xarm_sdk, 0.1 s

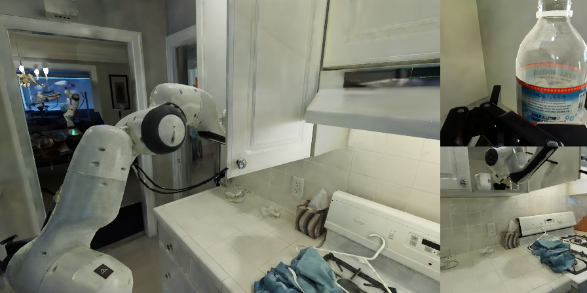R 841 -58 576, 66 -75 0, -75 -66 -5, 83. Camera -34 -443 698, 68 69 -26, 71 -70 0
arm.set_servo_cartesian([840.9, -58.0, 576.3, -87.9, -87.1, -140.5])
arm.set_gripper_position(850)

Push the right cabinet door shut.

arm.set_servo_cartesian([836.0, -58.3, 582.5, -95.3, -86.6, -133.2])
arm.set_gripper_position(847)
